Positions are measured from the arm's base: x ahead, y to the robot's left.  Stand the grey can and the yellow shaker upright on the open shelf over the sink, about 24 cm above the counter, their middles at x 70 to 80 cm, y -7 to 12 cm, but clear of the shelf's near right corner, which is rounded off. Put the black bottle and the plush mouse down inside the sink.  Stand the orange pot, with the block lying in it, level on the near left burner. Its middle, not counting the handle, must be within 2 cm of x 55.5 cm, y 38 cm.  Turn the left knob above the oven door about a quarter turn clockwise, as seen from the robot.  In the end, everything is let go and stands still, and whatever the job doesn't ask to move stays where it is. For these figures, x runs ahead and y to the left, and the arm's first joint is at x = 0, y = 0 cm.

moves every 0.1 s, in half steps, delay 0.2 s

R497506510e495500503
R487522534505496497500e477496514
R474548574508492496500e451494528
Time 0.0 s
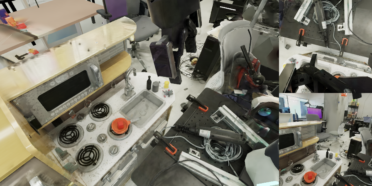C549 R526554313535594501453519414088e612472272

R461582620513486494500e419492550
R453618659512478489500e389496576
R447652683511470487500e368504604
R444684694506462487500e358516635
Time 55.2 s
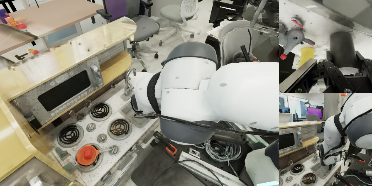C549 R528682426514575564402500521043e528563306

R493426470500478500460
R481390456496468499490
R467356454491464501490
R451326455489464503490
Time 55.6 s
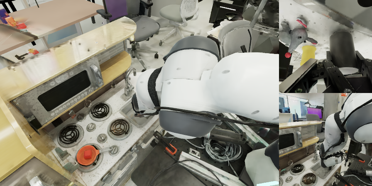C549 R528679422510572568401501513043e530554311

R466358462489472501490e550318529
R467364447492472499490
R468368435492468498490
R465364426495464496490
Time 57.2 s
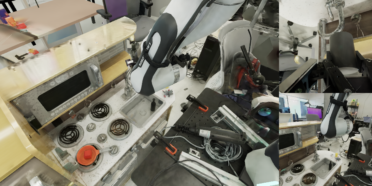C549 R492616399468575558412499453043e554494307

R447500559501486496490
R459508562501490496490
R466514559501494496490
R470516555501494496490
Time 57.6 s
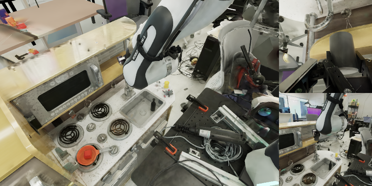C549 R483615403464575555415498447043e553495309

R470514549503494497490
R474512542503494497490
R480514538
R483514532
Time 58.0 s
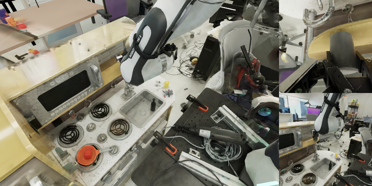C549 R481617408464575555415499447043e552498312

R484516531
R486516531
R486514529
R487510527
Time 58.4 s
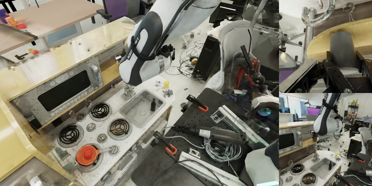C549 R479619410464575555415499447043e550500314

R488506524
R491502522
R491500520
R492500518
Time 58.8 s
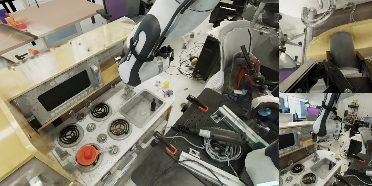C549 R479620411464575555416499447043e550502315

R494500517
R496500511
R498502506
hold
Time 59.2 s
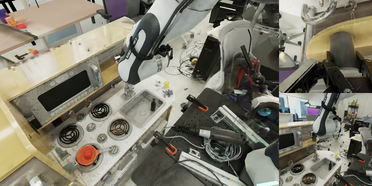C549 R478620413464575555416500445043e550502316

hold
hold
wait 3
R501498498500502500517
R501498498500502500517
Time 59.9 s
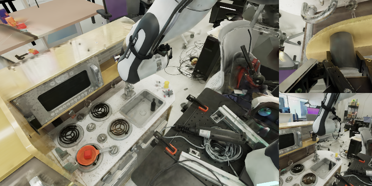C549 R478620413464575555417500445043e550503317

R501498498500502500517
R501498498500502500511
R517492474
R535486450500506500500
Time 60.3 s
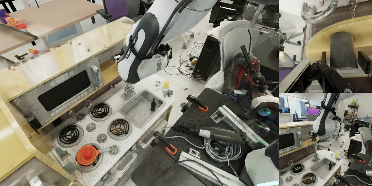C549 R478620413464575555417500445060e549503316

R546482435500508500500
R567484429499516502500
R582488430499522504500
R589494438499526504500
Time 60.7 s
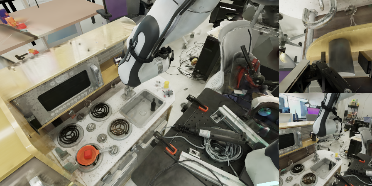C549 R481621408466576555416502446060e549501312

R594512463501530504500
R593526486501532504500
R592538502503534505500
R574534511503528503500
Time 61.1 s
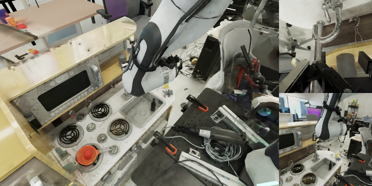C549 R492624401473577558410501457060e548499307

R569542522505528504500
R564550531505530504500
R566558536505532504500e456560505
R550546535508526502500e461552502
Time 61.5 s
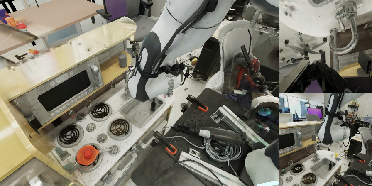C549 R503631402481578560405501469060e545503307

R549546537508526502500
R548548534507528504500
R555554537507532504500
R546544532507526504500
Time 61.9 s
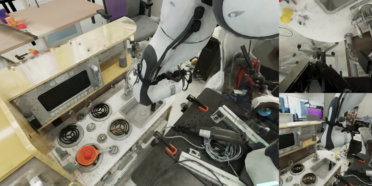C549 R511639406489578562402501481060e541509308

R550548535508526502500
R553552536507528504500e465570504
R562558541507532504500
R552548536508526502500
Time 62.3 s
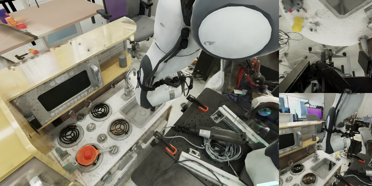C549 R519647409497577563400501493060e537517310

R550552533506526502500
R551556531506528502500
R555560530505530504500
R546550527505526504500
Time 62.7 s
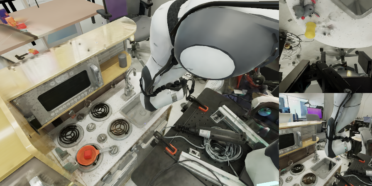C549 R528655413505577564400502506060e534525311

R544546527505522504500
R538540525503520503500
R537534522503520503500
R533530521503518503500
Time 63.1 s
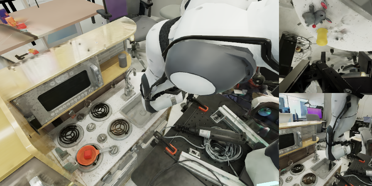C549 R535662416512576564401502516060e531533311

R527524519503516503500
R522520516503514503500
R518516514503512503500
R517514512503512503500
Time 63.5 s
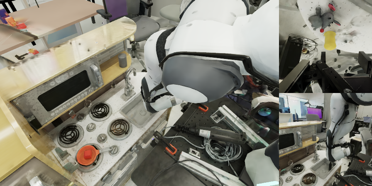C549 R540666418516577562403502522060e530538312

R517512512503512503500
R518512510504512501500
R514510509504510501500
R508506507506508502500
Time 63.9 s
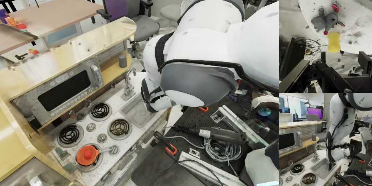C549 R542669419518577562403502526060e530541312

R504502506506506502500
R505500504503504503500
R505498504503504503500
R505498504503504503500
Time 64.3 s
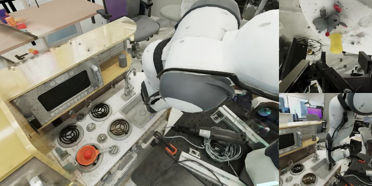C549 R542670419519576562404502527060e529543311

R505498504503504503500
R504498506
R503498505
R503498505
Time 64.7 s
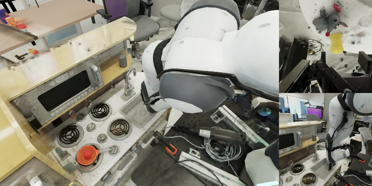C549 R543670419519576562404501529060e529543311

R501498504
hold
hold
hold
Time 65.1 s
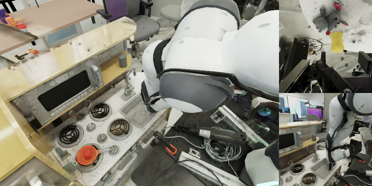C549 R543669420519576563404500529060e529543311

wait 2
R503516509
R506532521
R510542533
R511548539
R510550541
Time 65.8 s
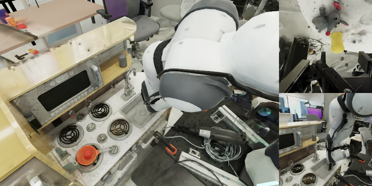C549 R544672422519576563405500530060e530546313

R506548540
R503546537
R500542532
R498536527
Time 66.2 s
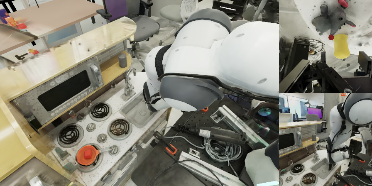C549 R546678427520575563405499531060e531552317

R496526518
R495522515
R494520513
R496520513
